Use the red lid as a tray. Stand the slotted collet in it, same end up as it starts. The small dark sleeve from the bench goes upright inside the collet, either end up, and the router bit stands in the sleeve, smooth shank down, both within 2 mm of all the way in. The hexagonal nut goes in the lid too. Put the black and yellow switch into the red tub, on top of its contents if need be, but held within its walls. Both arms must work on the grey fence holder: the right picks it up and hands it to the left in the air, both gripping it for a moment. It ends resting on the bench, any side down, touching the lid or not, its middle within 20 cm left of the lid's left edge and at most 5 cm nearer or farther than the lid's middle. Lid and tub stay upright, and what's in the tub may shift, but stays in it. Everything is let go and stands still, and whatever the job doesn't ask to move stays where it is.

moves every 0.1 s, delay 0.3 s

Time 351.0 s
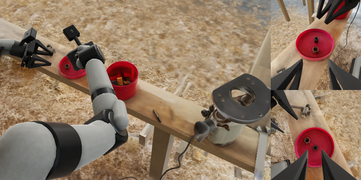C554 R446709437454571554577501564025e486649329 L422715441588548502503499400047e353670355

R531492476498505498500
R532492477498506498500
R532492476498506499500
R532491477498506499500
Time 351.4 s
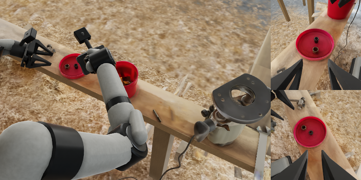C554 R457704429458572555581501559025e496649320 L422715441588548502503499400047e353670355

R533495475498506499500
R532496474498506499500
R532496474497506499500
R532500475497506499500
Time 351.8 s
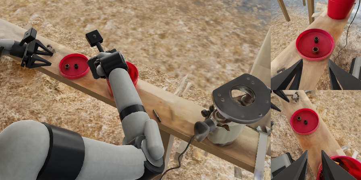C554 R469699420463573557585501553025e504646311 L422715441588548502503499400047e353670355

R532503475498506499500e511499474
R531506474498506499500e510499474
R531511474497506499500
R531513475497506499500
